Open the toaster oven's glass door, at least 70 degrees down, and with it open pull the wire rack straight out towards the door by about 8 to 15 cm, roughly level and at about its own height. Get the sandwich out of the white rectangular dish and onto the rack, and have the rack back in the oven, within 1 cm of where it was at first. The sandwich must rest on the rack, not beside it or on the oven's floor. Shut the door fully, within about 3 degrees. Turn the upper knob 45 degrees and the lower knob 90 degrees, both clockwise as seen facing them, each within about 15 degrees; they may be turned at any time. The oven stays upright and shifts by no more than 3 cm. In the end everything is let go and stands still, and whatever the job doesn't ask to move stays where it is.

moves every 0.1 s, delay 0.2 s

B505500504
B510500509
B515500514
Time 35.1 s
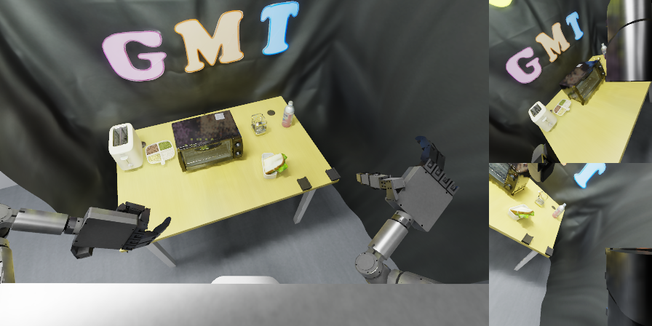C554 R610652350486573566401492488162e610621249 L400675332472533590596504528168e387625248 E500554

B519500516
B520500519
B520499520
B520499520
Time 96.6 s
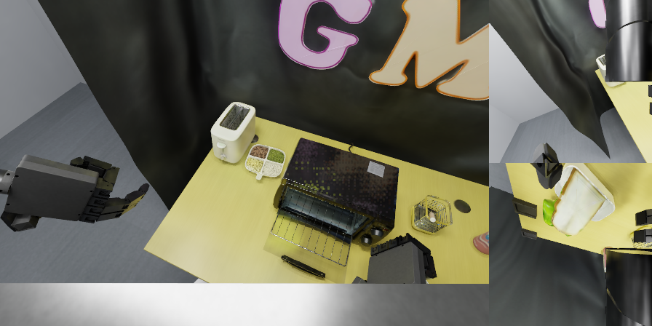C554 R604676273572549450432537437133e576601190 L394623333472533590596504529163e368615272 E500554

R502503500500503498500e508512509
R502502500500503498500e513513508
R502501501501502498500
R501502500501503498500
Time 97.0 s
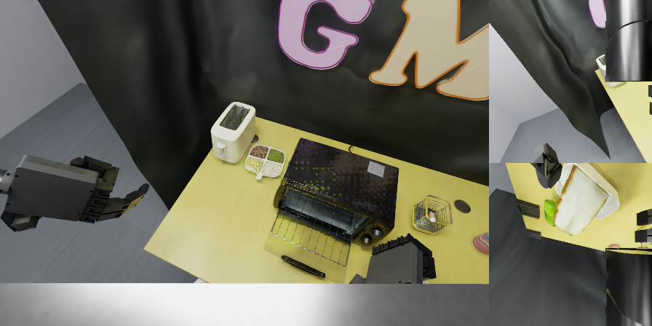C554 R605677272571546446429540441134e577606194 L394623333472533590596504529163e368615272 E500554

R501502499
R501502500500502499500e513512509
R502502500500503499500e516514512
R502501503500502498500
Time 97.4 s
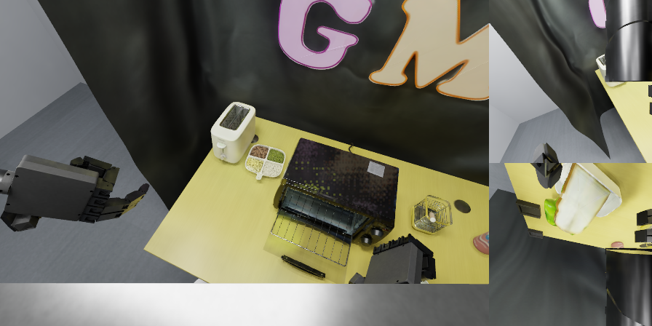C554 R606678272570544444428542444134e579608197 L394623333472533590596504529163e368615272 E500554

R501502501500502498500
R501502500501503498500
R501502499500503498500e510511513
R501502500500503499500e514512514
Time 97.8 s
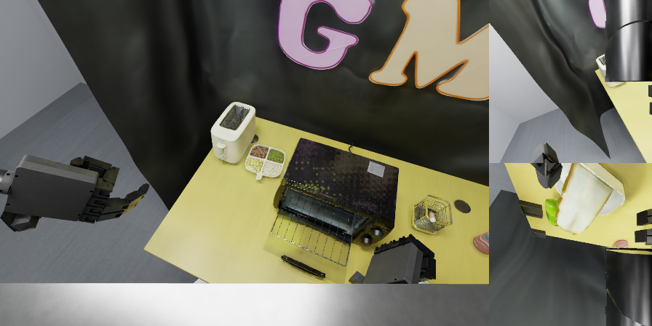C554 R607678272569542441427543447134e582612201 L394623333472533590596504529163e368615272 E500554

R502500503
hold
hold
hold
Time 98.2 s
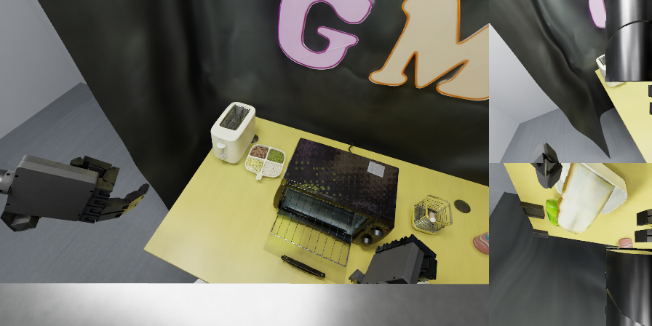C554 R607679272567542439426545450134e585615204 L394623333472533590596504529163e368615272 E500554

R504505497
R507509494
R509509493
R509509493500501499500e512505505
R509509493500501499505e513506507
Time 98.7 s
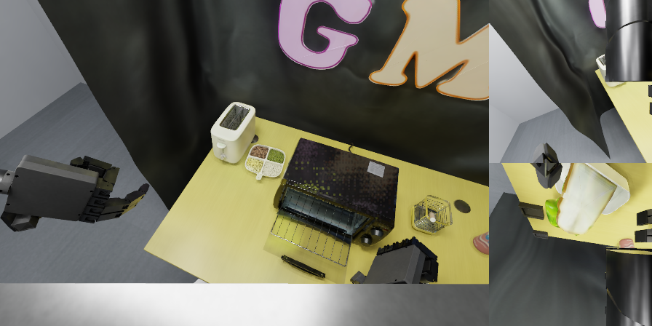C554 R609681271567542439426545450134e586615204 L394623333472533590596504529163e368615272 E500554

R508508497500500499505
R507508496
R507507496
R507506495500501500500
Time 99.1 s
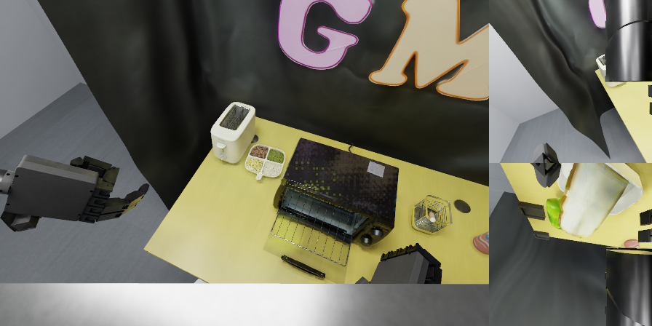C554 R612685268567541438426545450139e590617205 L394623333472533590596504529163e368615272 E500554

R504505497
R503504497e507503505
R504504497e508503504
R505504499
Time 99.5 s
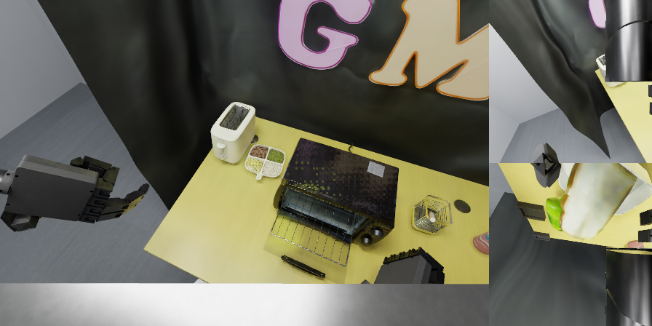C554 R614687266566541437425545451139e591617206 L394623333472533590596504529163e368615272 E500554

R504504498
R503504497
R503504497
R503503498
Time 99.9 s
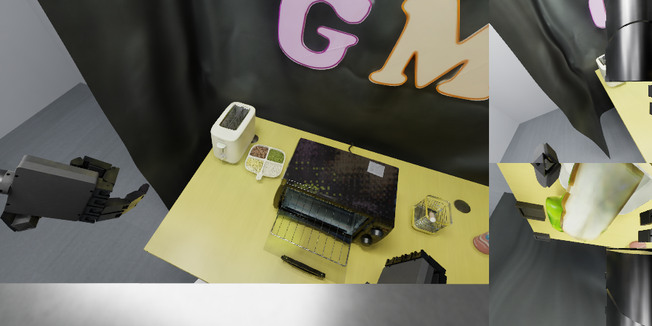C554 R616688265566541437425545451139e593617206 L394623333472533590596504529163e368615272 E500554

R503502499
R502502499
R502502498
R502502499
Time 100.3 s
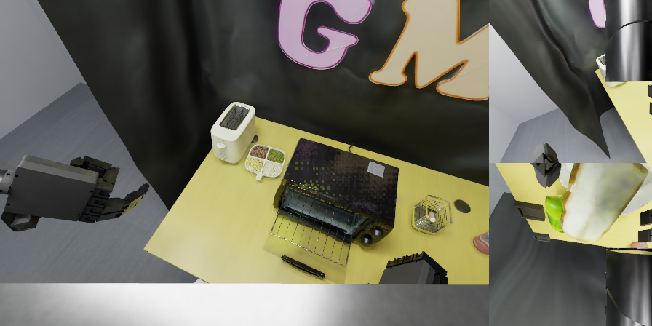C554 R617689264566541437425545451139e594617206 L394623333472533590596504529163e368615272 E500554

R502502499e504503505
R501502499e504503505
R502502500
R502502499
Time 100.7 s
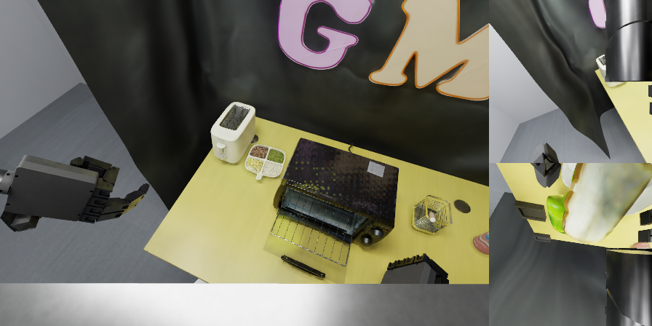C554 R618690263566541437425545451139e595618207 L394623333472533590596504529163e368615272 E500554

R502502499
R501502499
R501502499
R502502499
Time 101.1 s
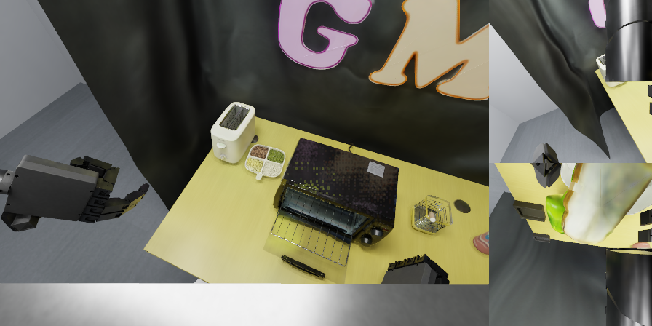C554 R618691263566541437425545451139e596618207 L394623333472533590596504529163e368615272 E500554

R502501499
R502501499
R501501499
hold
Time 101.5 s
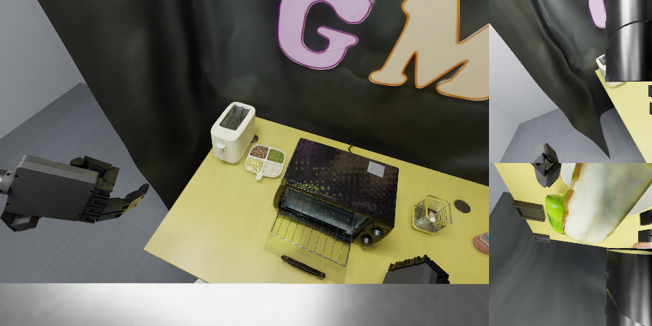C554 R619691262566541437425545451139e596618207 L394623333472533590596504529163e368615272 E500554

hold
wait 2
R500501500500501500460
R500501500500501500460
R500501500500500500472
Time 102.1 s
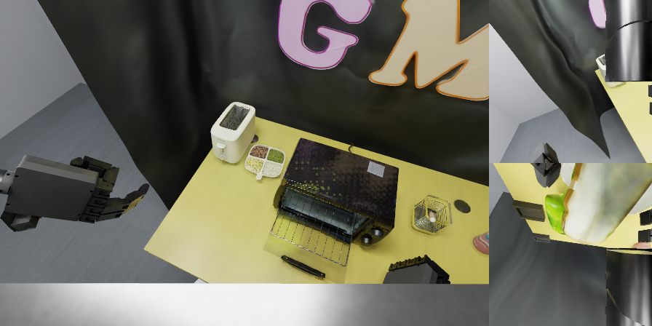C554 R619691262566541437425545451126e596618207 L394623333472533590596504529163e368615272 E500554

R500500500500500500486
R500500500500500500493
hold
hold
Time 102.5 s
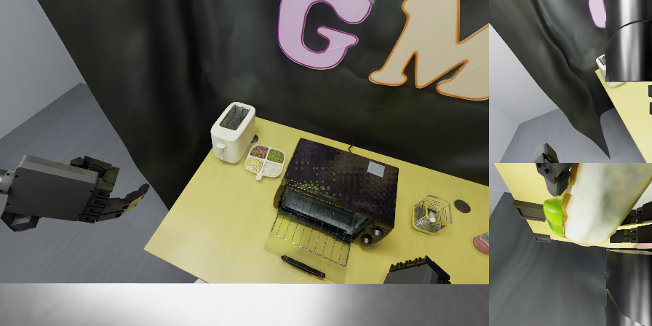C554 R619692262566541437425545451087e596618207 L394623333472533590596504529163e368615272 E500554

hold
R503496498
R505491495
R505492495
R504491496
R503488497
